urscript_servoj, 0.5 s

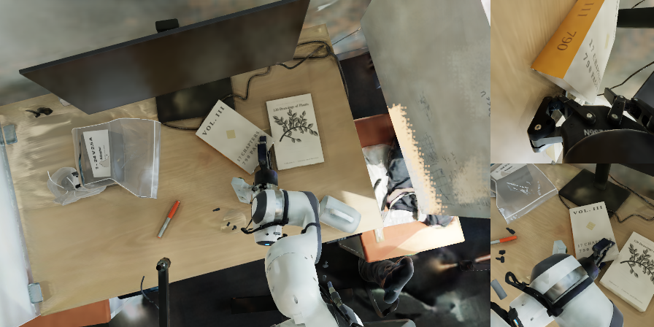R joints 15 61 -7 -85 -154 149 -111, 790 94 47, 89 -9 -44, 45 14 88, 88. Camera 617 168 1408, 9 0 -100, -11 -99 -1
servoj([0.2550, 1.0680, -0.1136, -1.4838, -2.6838, 2.5943, -1.9455])
rq_move(1)

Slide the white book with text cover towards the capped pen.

servoj([0.2562, 1.0389, -0.1170, -1.5079, -2.6834, 2.5976, -1.9448])
